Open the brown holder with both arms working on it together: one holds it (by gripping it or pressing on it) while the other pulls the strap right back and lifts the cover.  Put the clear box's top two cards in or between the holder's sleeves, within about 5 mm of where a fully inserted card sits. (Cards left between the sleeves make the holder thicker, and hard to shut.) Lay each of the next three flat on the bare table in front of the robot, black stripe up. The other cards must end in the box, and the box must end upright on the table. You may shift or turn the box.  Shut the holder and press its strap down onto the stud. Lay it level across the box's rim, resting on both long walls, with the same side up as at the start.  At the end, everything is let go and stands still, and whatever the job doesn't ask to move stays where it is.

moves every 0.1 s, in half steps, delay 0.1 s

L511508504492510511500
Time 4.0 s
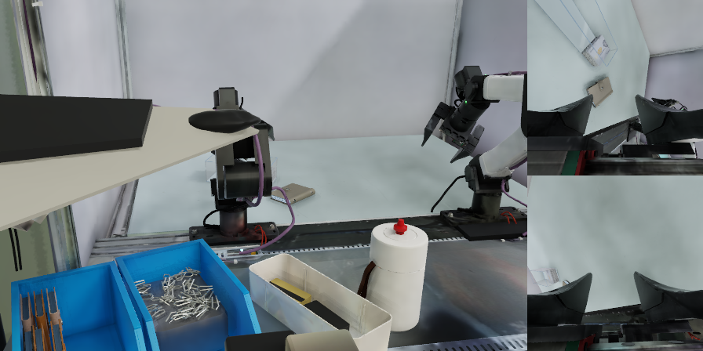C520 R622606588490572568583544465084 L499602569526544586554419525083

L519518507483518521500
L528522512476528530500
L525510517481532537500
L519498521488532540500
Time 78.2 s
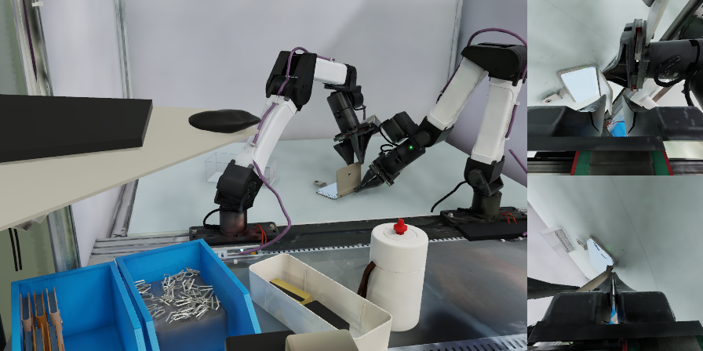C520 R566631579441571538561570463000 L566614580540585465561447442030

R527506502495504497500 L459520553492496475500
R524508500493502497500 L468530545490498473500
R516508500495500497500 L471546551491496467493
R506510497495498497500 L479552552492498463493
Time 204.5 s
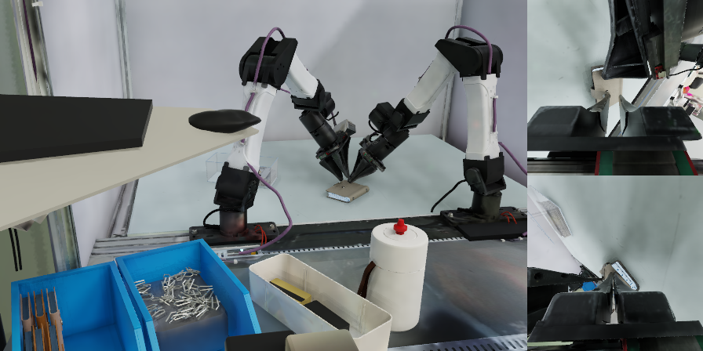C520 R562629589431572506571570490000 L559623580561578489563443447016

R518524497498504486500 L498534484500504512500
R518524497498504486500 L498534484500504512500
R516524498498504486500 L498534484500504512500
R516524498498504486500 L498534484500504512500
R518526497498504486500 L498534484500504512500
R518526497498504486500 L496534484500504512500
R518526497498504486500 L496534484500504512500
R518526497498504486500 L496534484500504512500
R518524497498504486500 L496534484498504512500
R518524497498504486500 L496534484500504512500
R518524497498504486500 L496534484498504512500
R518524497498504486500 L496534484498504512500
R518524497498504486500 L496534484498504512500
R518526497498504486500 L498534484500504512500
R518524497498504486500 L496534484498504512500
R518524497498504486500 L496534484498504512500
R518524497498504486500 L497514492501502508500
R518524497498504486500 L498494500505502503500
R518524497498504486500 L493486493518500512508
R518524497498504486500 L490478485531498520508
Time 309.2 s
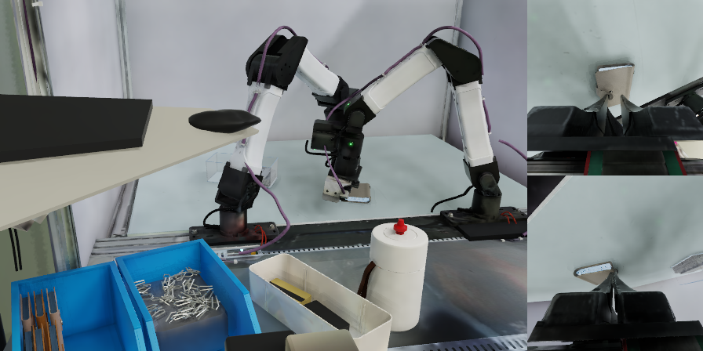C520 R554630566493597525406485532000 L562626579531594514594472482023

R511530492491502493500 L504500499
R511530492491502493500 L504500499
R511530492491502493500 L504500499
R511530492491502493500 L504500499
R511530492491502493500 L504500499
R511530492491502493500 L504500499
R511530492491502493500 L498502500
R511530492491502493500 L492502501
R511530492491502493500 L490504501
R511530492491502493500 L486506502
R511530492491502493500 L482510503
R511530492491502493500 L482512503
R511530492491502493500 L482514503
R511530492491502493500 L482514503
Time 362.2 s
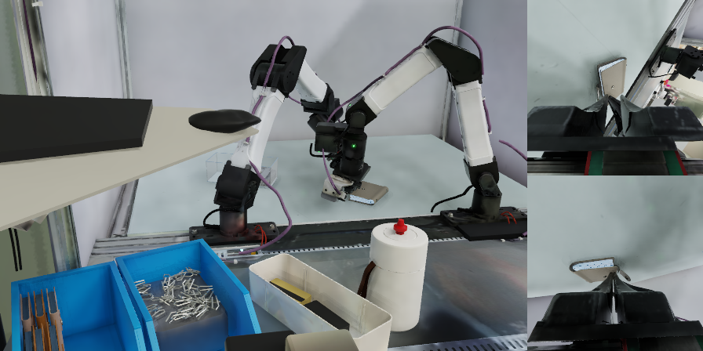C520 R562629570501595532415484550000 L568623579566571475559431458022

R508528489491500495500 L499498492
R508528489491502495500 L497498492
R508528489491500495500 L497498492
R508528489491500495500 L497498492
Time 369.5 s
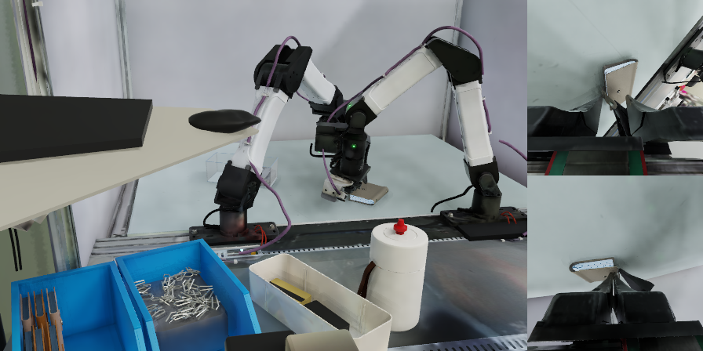C520 R562629570501595532415484550000 L568629578555581481567443452044

R508526489489500496500
R508526489489500496500
R508526489489500496500
R508526489489500496500
R508526489491500495500
R508526489489500496500
R508526489489500496500
R508526489489500496500
R508526489489500496500
R508526489489500496500
R508526489489500496500
R508526489491500495500 L498498502
R508526489489500496500 L495496505
R508526489489500496500 L493482507495500493500
R508526489489500496500 L491470507490500485500
R508526489489500496500 L489458510485502482500
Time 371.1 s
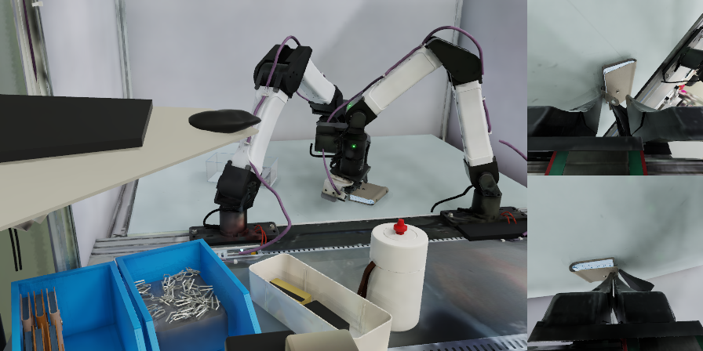C520 R562629570501595532415484550000 L568628578556580480566442453045

R508526489491500495500 L489450510485502480500
R508526489491500495500 L482466513490502485488
R508526489489500496500 L473486510488502490488
R508526489489500496500 L467506511491502495482
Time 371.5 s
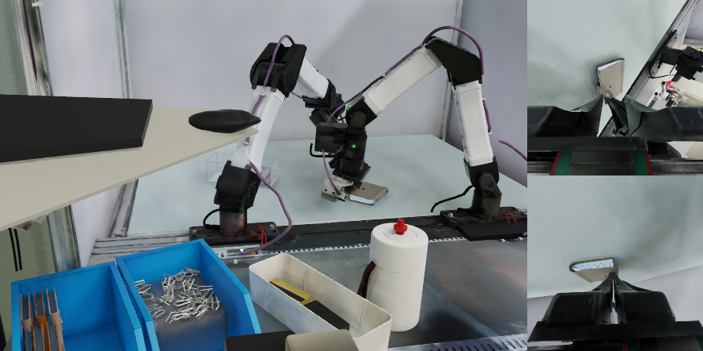C520 R562629570501595532415484550000 L568621580565572476560432457038

R508526489489500496500 L468518515494502499490
R508526489489500496500 L475530510496504503493
R508526489491500495500 L482542505497504505500
R508526489489500496500 L486544500495504507500
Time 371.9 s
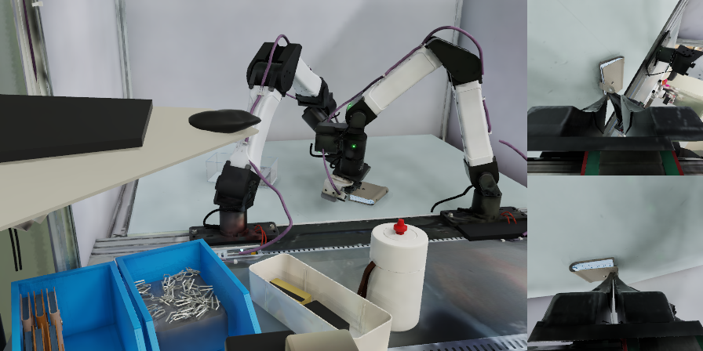C520 R562629570501595532415484550000 L565619583568569476557429457024

R508526489489500496500 L489550496495502507500
R508526489491500495500 L491556495493500509500
R508526489489500496500 L493562493493500509500
R508526489489500496500 L493562491493500509500
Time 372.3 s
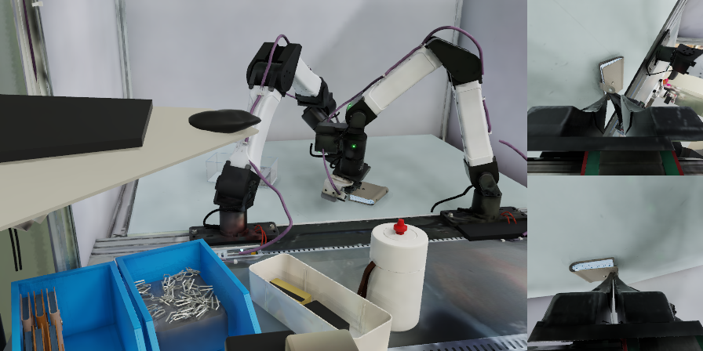C520 R562629570501595532415484550000 L565619583568569476555429456024

R508526489489500496500 L494566489491500509500
R508526489491500495500 L494568485489500510500
R508526489489500496500 L494566487490500512500
R508526489489500496500 L492562485490498512500
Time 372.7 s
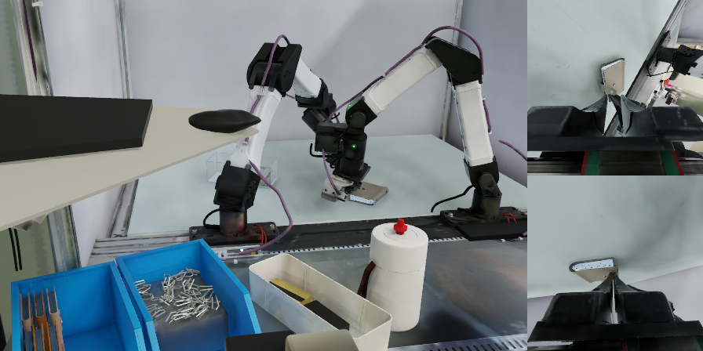C520 R562629570501595532415484550000 L565620583569569477555429455024

R508526489489500496500 L492558485490498512500
R508526489491500495500 L492556485490500512500
R508526489489500496500 L490554485492500511500
R508526489489500496500 L490554487492500511500
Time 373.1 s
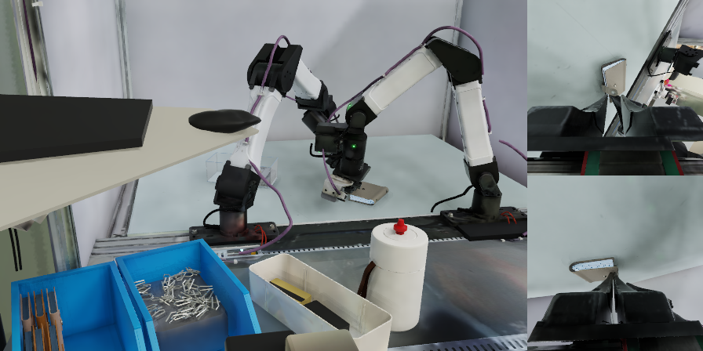C520 R562629570501595532415484550000 L565621583569569476555429456024

R508526489489500496500 L490550487491500509500
R508526489489500496500 L493536493493498509500
R508526489489500496500 L494518499
R508526489489500496500 L497502505
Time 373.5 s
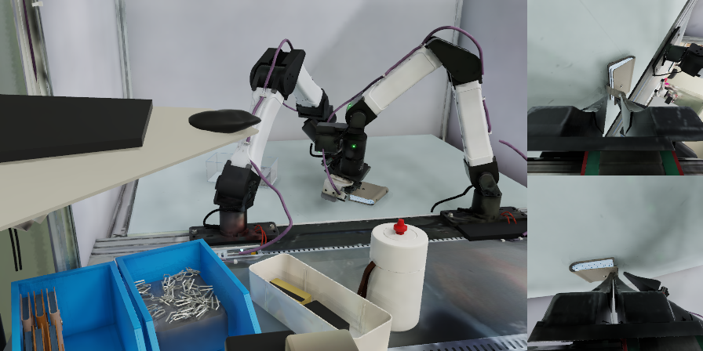C520 R562629570501595532415484550000 L564627581567569473557429459024

R508526489489500496500 L499498504
R508526489489500496500 L498498502
R508526489491500495500 L498496502
R508526489489500496500 L500496502
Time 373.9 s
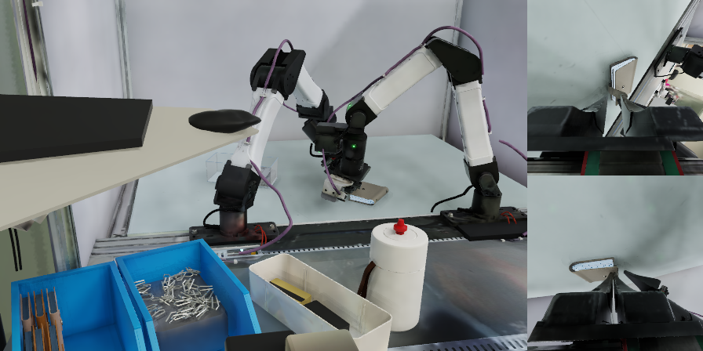C520 R562629570501595532415484550000 L564628581566571473559430459024

R508526489489500496500 L500496500
R508526489489500496500 L500494500
R508526489489500496500 L500494500
R508526489489500496500 L500494500
R508526489489500496500 L500494500
R508526489489500496500 L504496497499500496500
R508526489489500496500 L508498497497500492500
R508526489489500496500 L511498492497500490500
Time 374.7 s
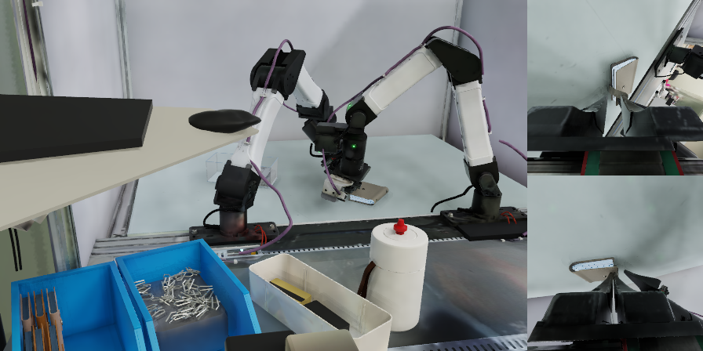C520 R562630570501595532415484550000 L564628581565571474559430459024

R508526489489500496500 L515498490494502489500
R508526489491500495500 L516496487494502489500
R508526489489500496500 L518496487495502491500
R508526489489500496500 L520496483495502493500
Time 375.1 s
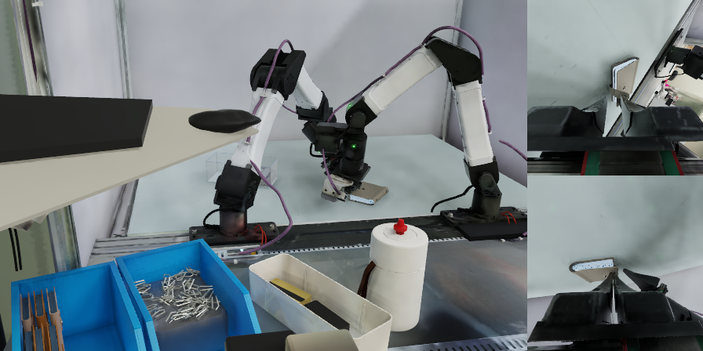C520 R562630570501595532415484550000 L564629581566570474559430460024

R508526489489500496500 L521498479495504495500
R508526489491500495500 L521498479495504495500
R508526489489500496500 L519498475495504497500
R508526489489500496500 L518500471496506501500
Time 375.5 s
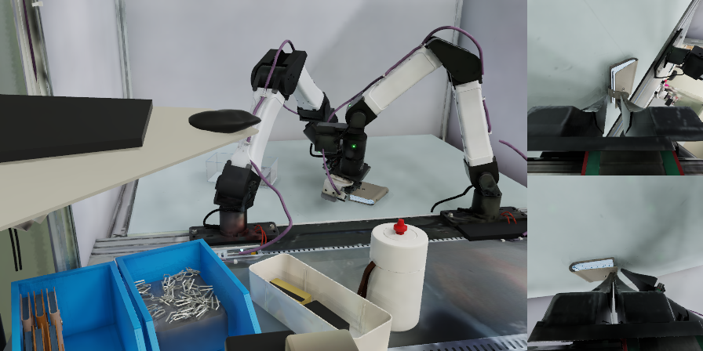C520 R562630570501595532415484550000 L565630580566570474558429460024

R508526489489500496500 L516500471496506503500
R508526489489500496500 L514498472496506503500
R508526489489500496500 L514498474496506501500
R508526489489500496500 L514498474494506501500
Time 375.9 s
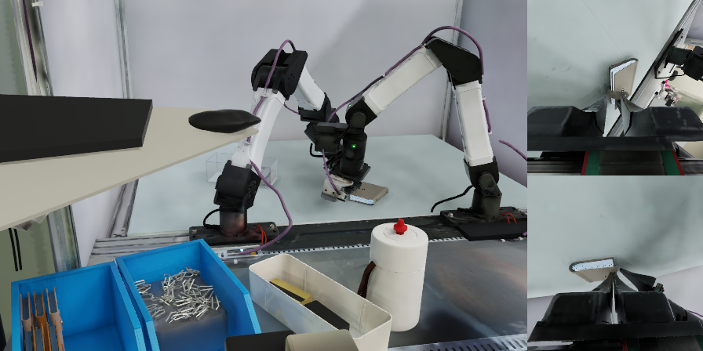C520 R562630570501595532415484550000 L566630580566570474559430460024

R508526489491500495500 L514498472494506499500
R508526489489500496500 L514498472494506499500
R508526489489500496500 L512498474494506499500
R508526489489500496500 L512498474494504499500
R508526489491500495500 L512498474494506499500
R508526489489500496500 L512498474494506499500
R508526489491500495500 L512498474494506499500
R508526489489500496500 L512498474494506499500
R508526489489500496500 L512498474494506499500
R508526489491500495500 L512498474494506499500
R508526489491500495500 L510502470492506501500
R508526489489500496500 L507506467493506505500
R508526489489500496500 L507508465493506505500
R508526489489500496500 L506514461493508509500
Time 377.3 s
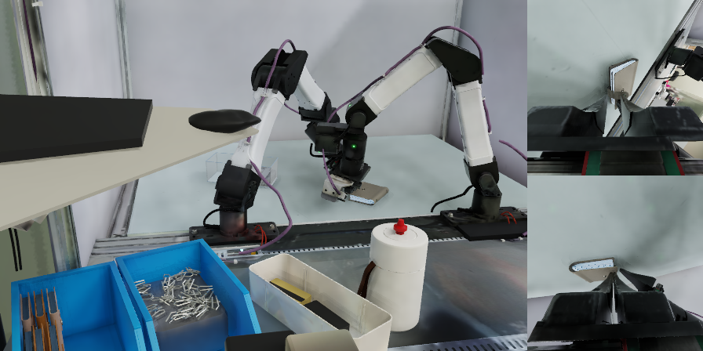C520 R562630570501595532415484550000 L566630580565571474559431459024

R508526489489500496500 L508518456494508513500
R508526489489500496500 L508518456494508511500
R508526489491500495500 L508518456491508509500
R508526489491500495500 L506518457489508508500
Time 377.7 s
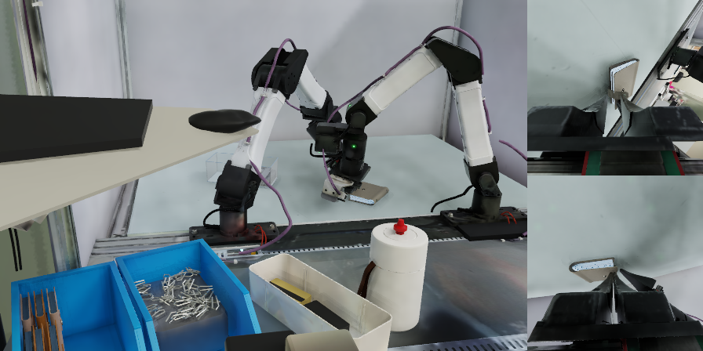C520 R562630570501595532415484550000 L566630580563574476561434457024

R508526489491500495500 L506518457489508506500
R508526489491500495500 L506518457487508506500
R508526489491500495500 L506518457487508506500
R506526489491500495500 L506518457487508506500
R508526489491500495500 L506518457487508506500
R508526489491500495500 L506518457487508506500
R508526489491500495500 L506518457487508506500
R508526489491500495500 L506518457487508506500
R506526489491500495500 L506518457487508506500
R508526489491500495500 L506518457487508506500
R506526489491500495500 L500500500500500500500
R508526489491500495500
R508526489491500495500
R508526489491500495500
R504528489490500497500 L501506494505502509500
R503530490490500497500 L503514492509504517500
R502532488490500497500 L503516490514504524500
R504534487488500498500 L502518488517504530500
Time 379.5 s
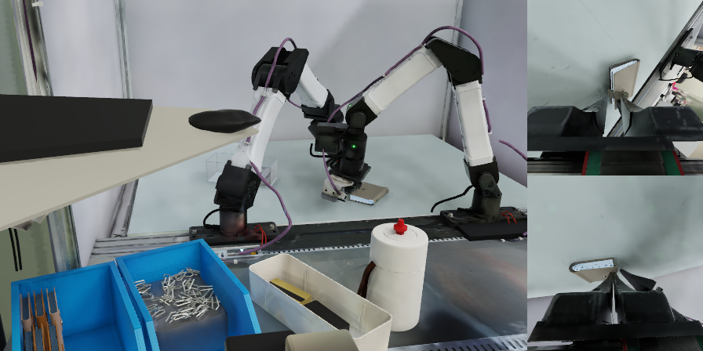C520 R562630570501595532415484550000 L566630580561576478563437455024

R507552479481502497500 L506544471509508531500
R510572472475502496500 L509570454502510530500
R509580468471502496500 L509582448494512525500
R513594462467502495500 L508604432488514526500
